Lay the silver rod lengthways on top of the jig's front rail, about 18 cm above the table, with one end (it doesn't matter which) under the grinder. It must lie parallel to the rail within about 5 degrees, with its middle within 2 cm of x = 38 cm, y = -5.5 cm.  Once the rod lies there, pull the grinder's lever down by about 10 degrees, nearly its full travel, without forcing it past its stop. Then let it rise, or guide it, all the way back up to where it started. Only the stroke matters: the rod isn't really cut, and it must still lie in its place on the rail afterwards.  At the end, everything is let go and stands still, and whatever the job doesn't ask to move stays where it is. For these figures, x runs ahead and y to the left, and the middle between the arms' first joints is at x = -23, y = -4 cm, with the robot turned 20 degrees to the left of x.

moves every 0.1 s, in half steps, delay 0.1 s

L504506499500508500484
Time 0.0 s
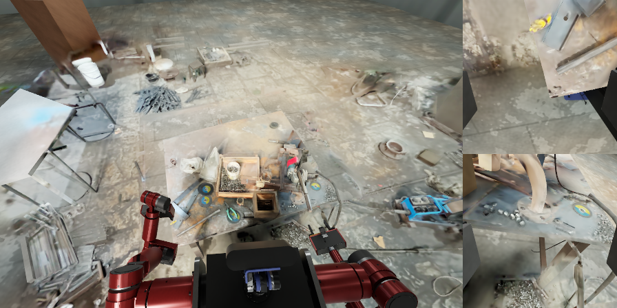C550 R617770344493538592593470520078e627735212 L402766350501600503600499506078e402745303

L511514498500516500484
L520526495499530501494
L527534494499542501500
L530540492499550501500
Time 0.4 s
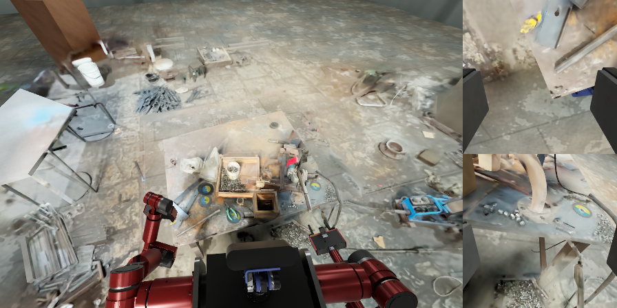C550 R617770344493538592593470520078e627735212 L405769350501600503599499489063e400746301

L533544492499552501500
L533546492499552501500
L533544489497552503500
L533548489497552503500
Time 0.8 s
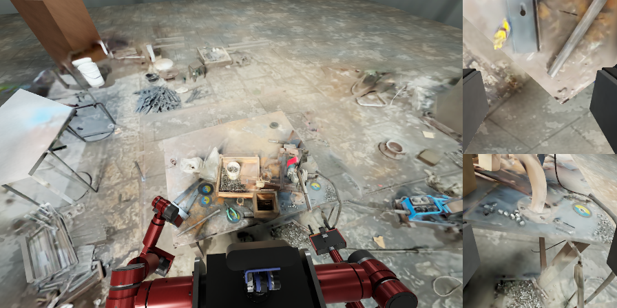C550 R617770344493538592593470520078e627735212 L413778348501600502587500451063e397749297

L534550491499552501500
L536564489499548501500
L537578491499544501500
L526566490497528503500e507514481
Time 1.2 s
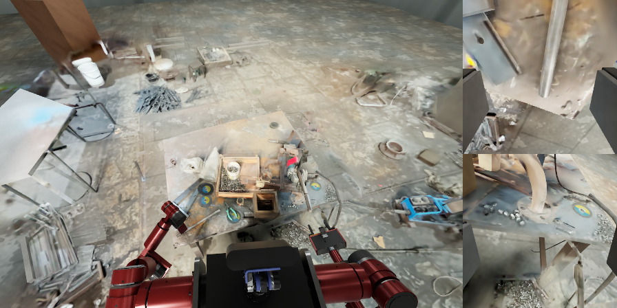C550 R617770344493538592593470520078e627735212 L421791347501600501563500422063e394751293

L516546491499514501500e511512485
L513522496500506500500
L503506497
hold
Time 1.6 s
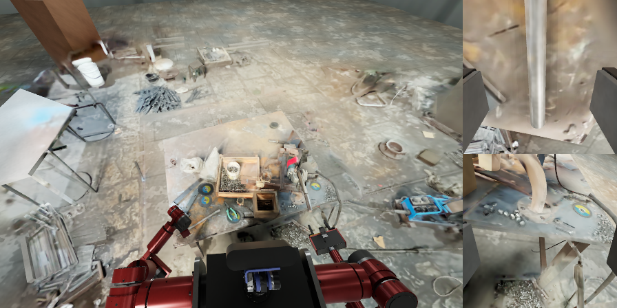C550 R617770344493538592593470520078e627735212 L424799346500600500555500416063e395753290

hold
hold
L500516503500500500474
L498530504500500500474
L497534500500500500488
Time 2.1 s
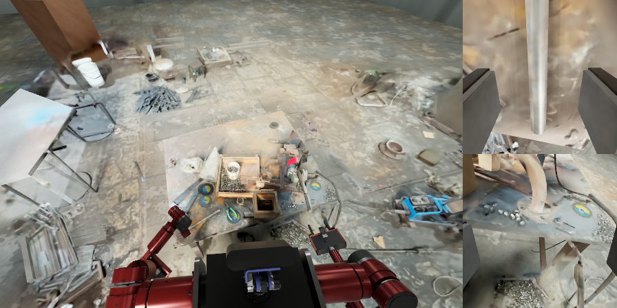C550 R617770344493538592593470520078e627735212 L424801346500600500555500416044e395753290

L497532500
L499528499
L499526499
L500514500499502501463
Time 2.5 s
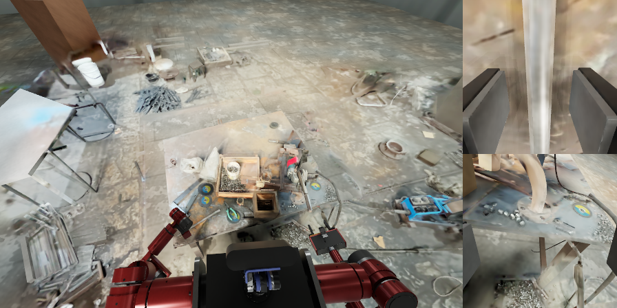C550 R617770344493538592593470520078e627735212 L424807347500600501555500416037e395754288

L499504499499502501464
L500500500500500500480
L500500500500500500486
L500500500500500500486
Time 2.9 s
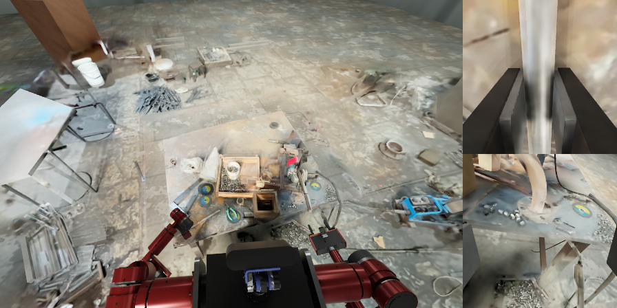C550 R617770344493538592593470520078e628735212 L424809346500600500554500416014e395754288

L500500500500500500486
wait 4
R489500502497494508467 L500478500500500497490
R477500507492490515468 L499458499502500496490
R458496513486480526483 L499432501504500496490
R442494517481472536500e670488587 L500414503505500493490
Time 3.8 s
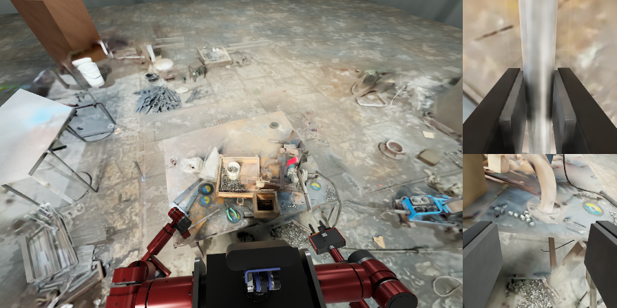C550 R614770345484542589595481526049e638735217 L424802346501600500554499416014e395753289

R434490522479470540500e663482612 L514410509503500492490
R428490524478470541500 L526410511502502493490
R409484533475482541500 L549416518502504493490
R394480541471492540500 L564424523500504492490
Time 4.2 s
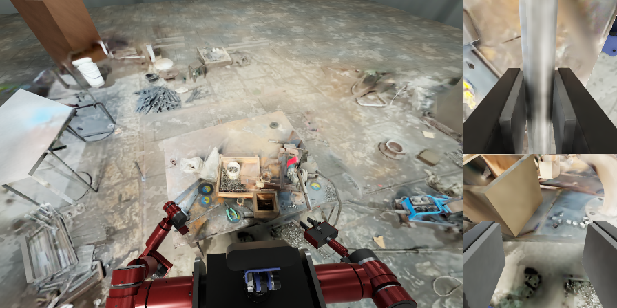C550 R598769349454547576589518543047e665735238 L428784347506600501553497416014e398750296

R380468549473504535500 L577434525498506491490
R378464553473516527500 L583440530496506493490
R370458553473524524500 L586442530495508494490
R368458551473528521500 L586442527495508494490
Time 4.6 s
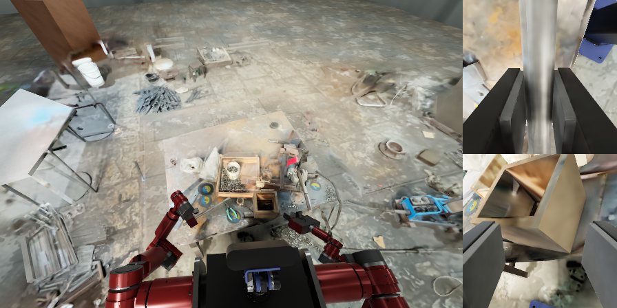C550 R575766358449553568584546528047e655749264 L443771352511599497550492414014e409742308

R366454548473528521500 L588444529496506493490
R366454548473530521500 L589448527497506494490
R375450543473536524500 L589456527497506494490
R382446536474540528500 L589464527497504494490
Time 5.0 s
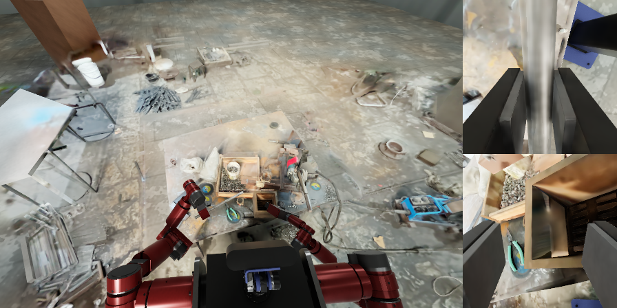C550 R549759369458561567579561495047e618759285 L461761357515599493545487412014e422732317

R404446527479542530500e346466523 L589472527
R424446517483544529500e372460510 L589478527499504499490
R444450507486542529500 L588482526499504499490
R460450504489540526500 L587484524500502497490
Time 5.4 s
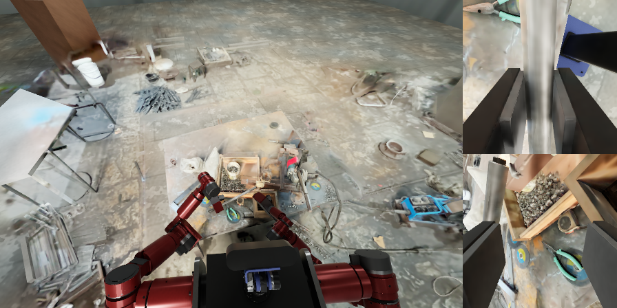C550 R532749374467564570557572461047e589752291 L480756363518598491543484411014e434720322

R474464501492530521500 L588486523
R480474499496520514500e482482522 L589486525500502497490
R492488500497510505500e507492532 L571486519
R498494504 L553486514499502499490e534412505
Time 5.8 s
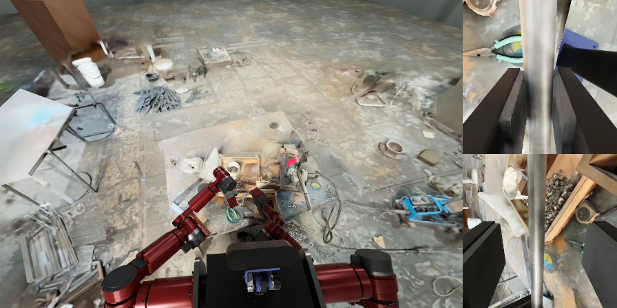C550 R527743374473564572538576447047e580747293 L498754368520598491542483411014e445706324

L528492507e515442505
L501492504
L499498501
hold
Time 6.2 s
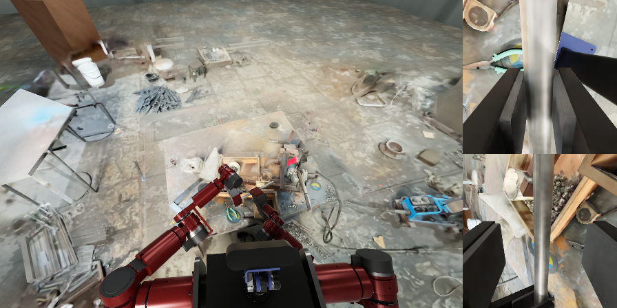C550 R527742374474564572538576447047e581747295 L503752370520597490542482411014e448696325

hold
hold
hold
R496512514501500501488
R491524529501502501488
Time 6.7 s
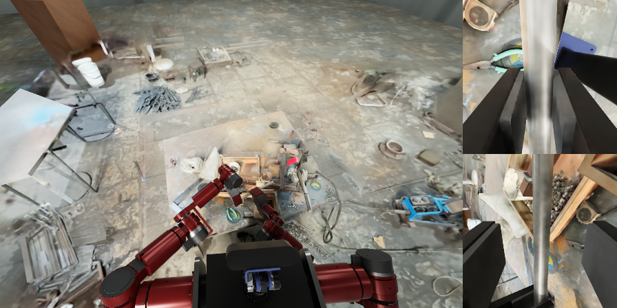C550 R527742375473563573538576447043e581747296 L503752370520597490542482411014e448696325

R491532535499502501495
R488530535e521496532
R495518521499500499464e518498526
R502504509500500497465
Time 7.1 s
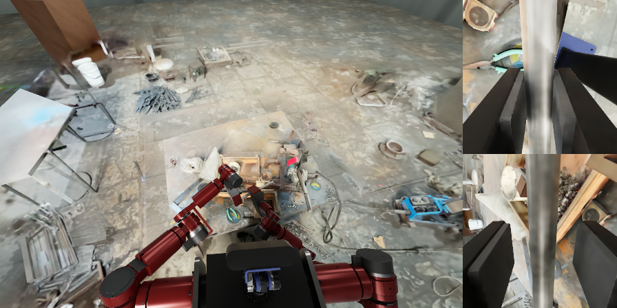C550 R524748381473564572536576446028e584747299 L503752370520597490541482411014e448696325

R500500500500500500481
R500498500500500500487
R500500500500500500487
R500500500500500500487
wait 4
L500502500500500500528
L500502500500500500528
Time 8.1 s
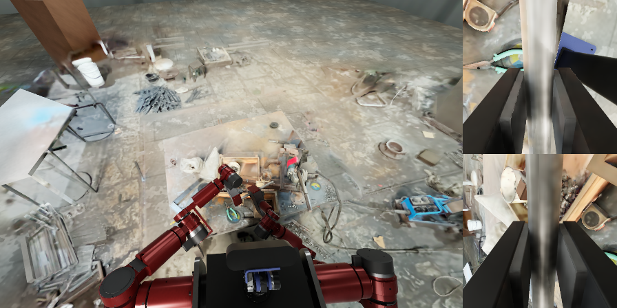C550 R525749382474564572537576446014e584747300 L503752370520597490541482411019e448696325

L500500500500500500519
hold
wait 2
L487484498
L473468494
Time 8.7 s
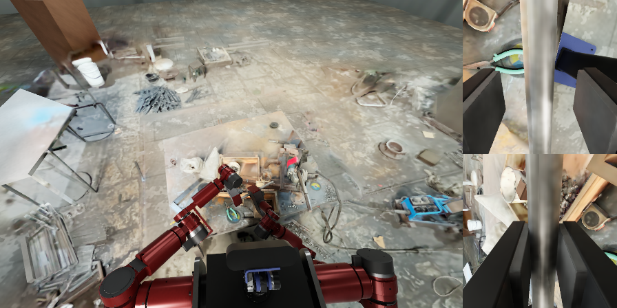C550 R525749382474564572537576446014e584747300 L503752370520597490541483411042e447697325

R514504504496510501490 L443456484500500500536
R527510506491518502490e505496514 L416450473500500500536
R542516511486530505490e502492520 L397472463501500499520
R557520516481540506490 L389490454e415576498
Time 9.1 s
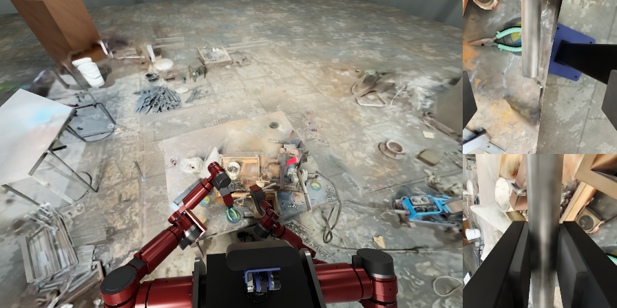C550 R529750383480567571530573439014e584746301 L489742365520598490541483410078e438705326

R559522517480542507490 L391504453e418570493
R561522520480540507490 L392508455
R571524531481540506490e509482537 L421508466
R577526541481540506490e519480548 L447506477
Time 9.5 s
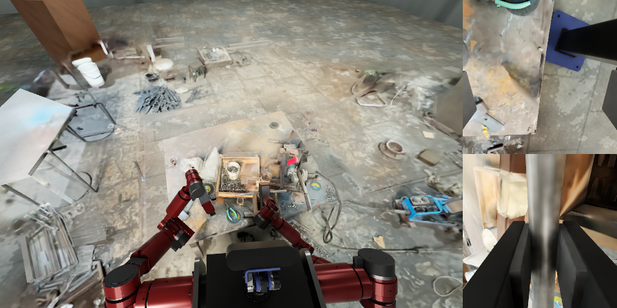C550 R542756387498577563504563423014e582743305 L467742355520598491541483410078e423719325

R567520542487530504490 L474502489
R548514535493520504490 L493502498
R525506518497508503490 Le486494505
R507500505 Le486494505
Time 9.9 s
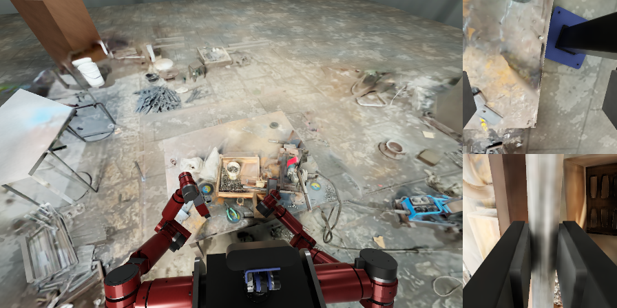C550 R554760394506583556487556418014e585740312 L462742353520597491541483410078e420722324

hold
hold
hold
hold
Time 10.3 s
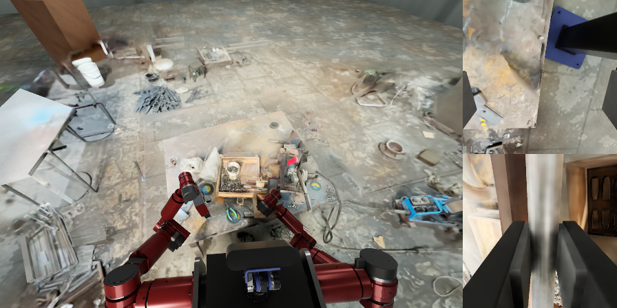C550 R554760394506583556487556418014e586740312 L462742353520597491541483410078e418722324

hold
hold
hold
R505498517
R509498534
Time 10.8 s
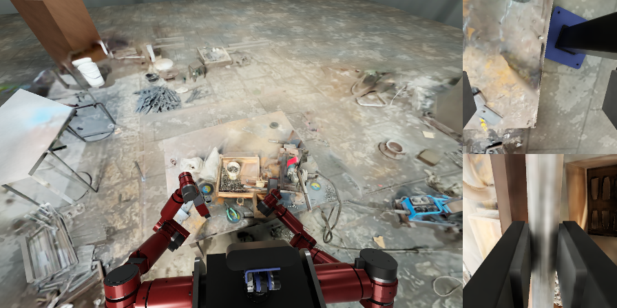C550 R555760395506583556487556418014e586739313 L462743353520597491541483410078e418721324

R513494545
R514492549
R515496543
R512500535
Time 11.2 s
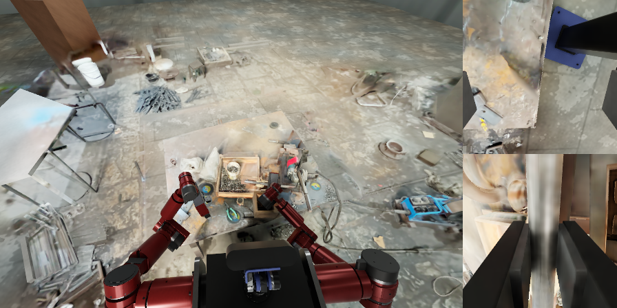C550 R557759404506583556487556418014e587736318 L462743353520597491541483410078e418721324

R507506520
R504508510
R503506503
hold
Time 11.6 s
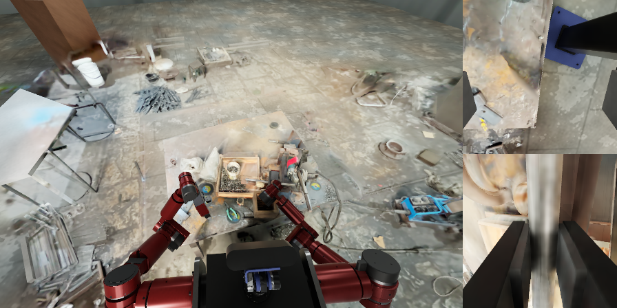C550 R558761407506583556487556418014e588735320 L462743353520597491541483410078e418721324

hold
hold
R500500500500500500515
R500500500500500500515
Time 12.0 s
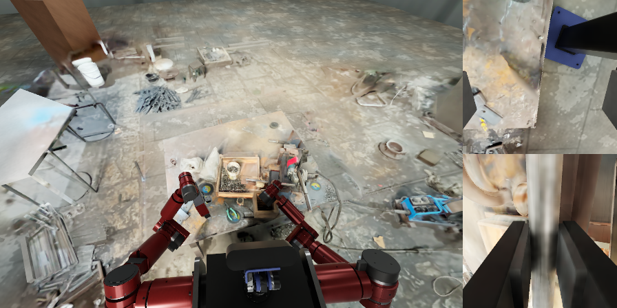C550 R558761407506583556487556418017e588735320 L462743353520597491541483410078e418721324

R500500500500500500508
hold
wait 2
R498484489
R496468477
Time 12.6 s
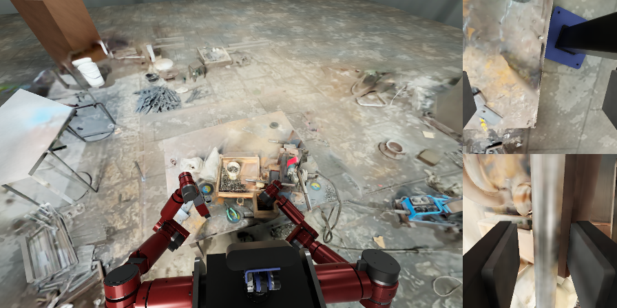C550 R558760407506583556487556418029e588735320 L462743353520597491541483410078e418721324

R500446465507506493524
R507432454514514485524
R512440454522522477509
R519450459530526470500
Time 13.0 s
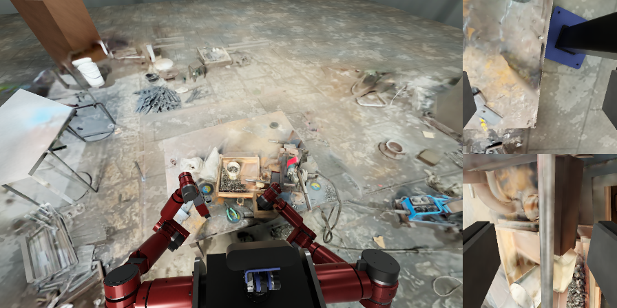C550 R560749399518577561485563424053e585735318 L462743353520597491541483410078e418721324

R522456459530528468500
R522458459530530468500
R524454449533530468500e492500491
R527452438532528466500e496502493
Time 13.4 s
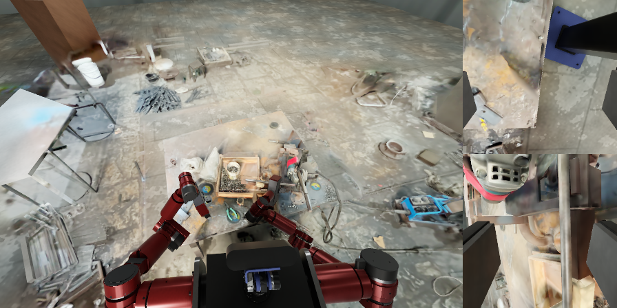C550 R566738390549554568488582444053e581736313 L462743353520597491541483410078e418721324

R534450421530528468500
R536452403528526472500
R535456396525522474500
R535458393523522474500
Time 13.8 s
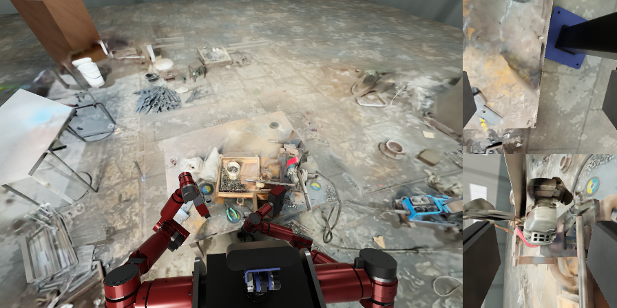C550 R574727371572525564498594466053e581738310 L462743353520597491541483410078e418721324

R537460397521520476500
R520478444512510486500e504518478 Le500500500
R523480447512510489500e504520475
R518488454506510492500e503516479 Le500500500
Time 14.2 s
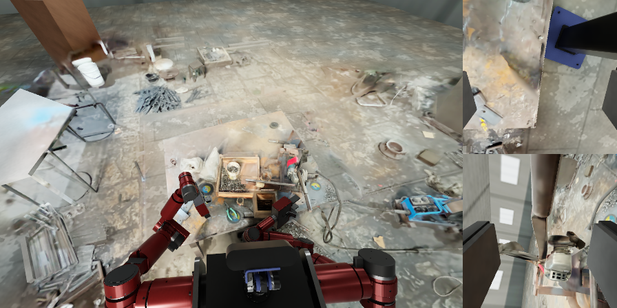C550 R580720353582505557509597478053e583741307 L462743353520597491541483410078e418721324

R503498489e498510483 Le500500500
R526496493503502497500
R527496492e518516490 Le500500500
R539494492504504496500
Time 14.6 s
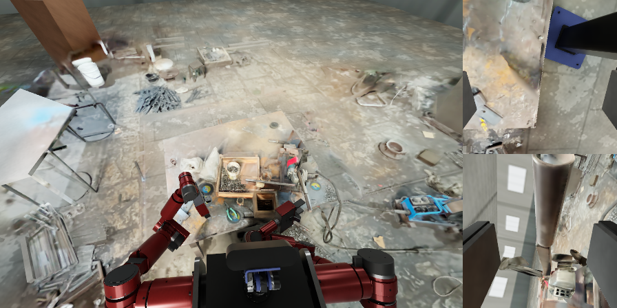C550 R584718349584501554511598481053e585744305 L462743353520597491541483410078e418721324

R547498495
R549500507
R527500506e515518481
R507500502e497512476
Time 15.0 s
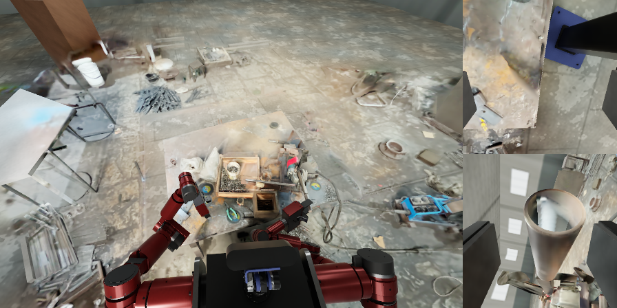C550 R593717349585498553513598483053e591747304 L462743353520597491541483410078e418721324

R500506497
hold
hold
hold
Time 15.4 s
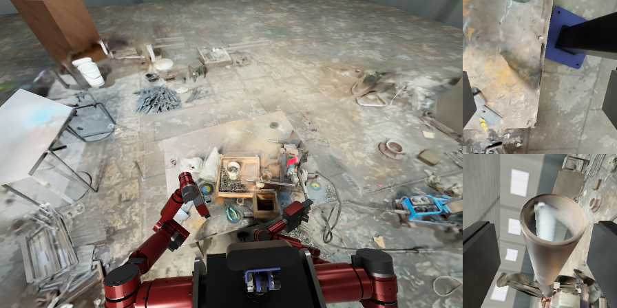C550 R593718349585499553512598482053e591749302 L462743353520597491541483410078e418721324

R500502500500500500488
R500504500500500500488
R500504500500500500474
R500502500500500500477e495506486
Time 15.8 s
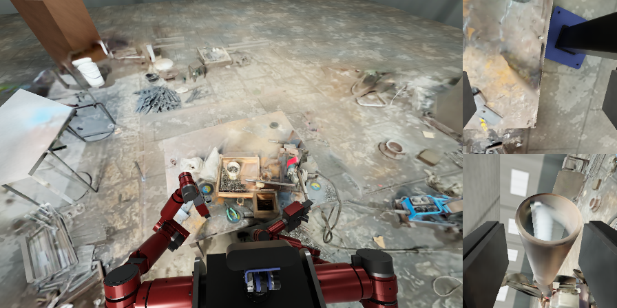C550 R593718349585499553512598482036e591749301 L462743353520597491541483410078e418721324

R500500500500500500491e495506486
hold
hold
hold
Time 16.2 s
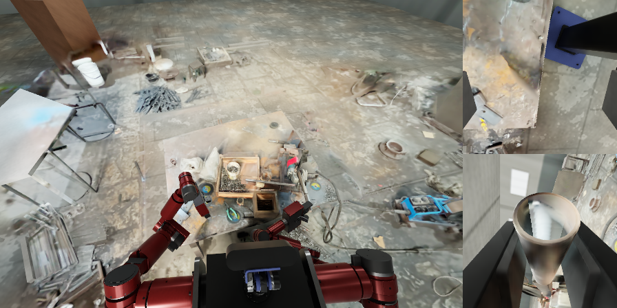C550 R593718349585499553512598482021e591749300 L462743353520597491541483410078e418721324

hold
R499510499503500500500
R499520496506500500500
R496540493510502499500
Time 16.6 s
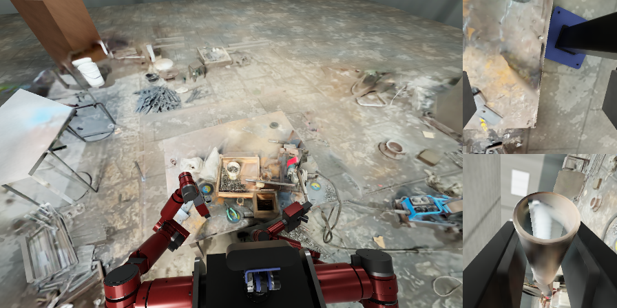C550 R593719349585498553512598484021e591750298 L462743353520597491541483410078e418721324

R493556490514502498500e500522443
R493562490514502498500e496522439
R493566490514502501500
R496548496510502499500
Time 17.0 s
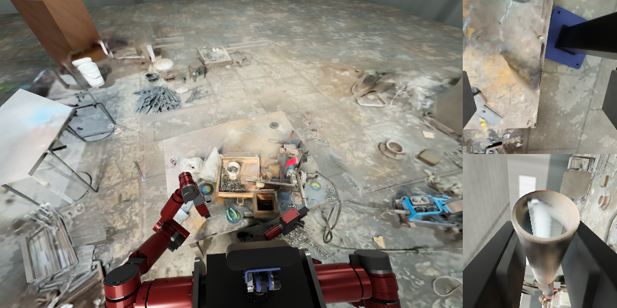C550 R592730347586492551512599495021e591753290 L462743353520597491541483410078e418721324

R497532497504502499500
R499516499
R500504500
hold
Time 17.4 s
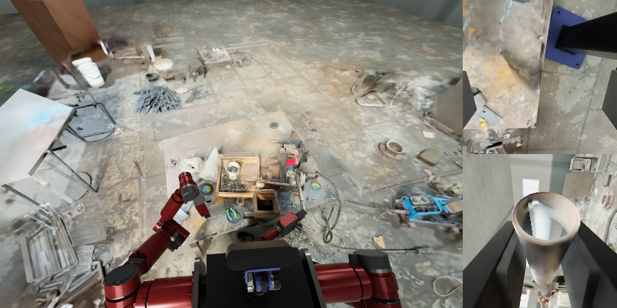C550 R591736347586490550513599499021e591754287 L462743353520597491541483410078e418721324

hold
R500490500497498500500
R501480501494498500500
R505460503490498501500
R508444506486498502500
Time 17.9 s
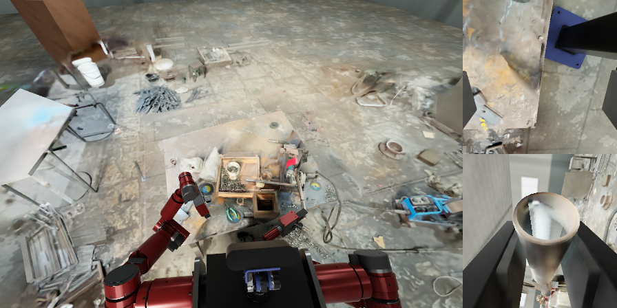C550 R591733347586491551513599495021e591754288 L462743353520597491541483410078e418721324

R508438509486498502500
R507438510484498501500e479488516
R505454509490500501500e480490507
R504472504494500503500
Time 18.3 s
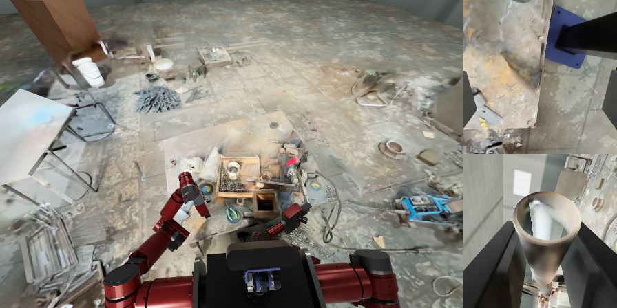C550 R593720349585497553513598484021e589752292 L462743353520597491541483410078e418721324

R500484503
R499496501
R500500500
hold
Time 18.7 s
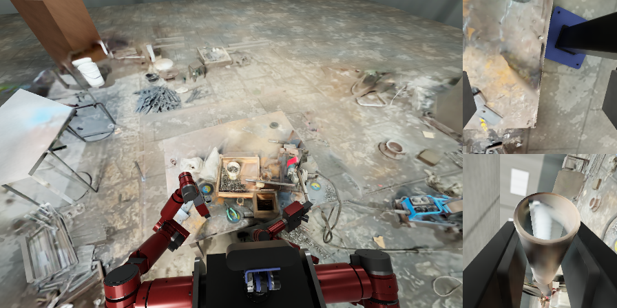C550 R593718349585499553512598482021e588751294 L462743353520597491541483410078e418721324

hold
R500500500500500500530
R500500500500500500530
R500500500500500500515
hold
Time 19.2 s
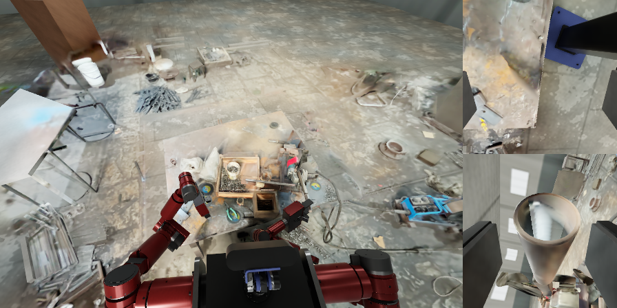C550 R593718349585499553512598482051e588751293 L462743353520597491541483410078e418721324

hold
hold
R482500500500500500527
R462500499500500500527
R438498497500500500512
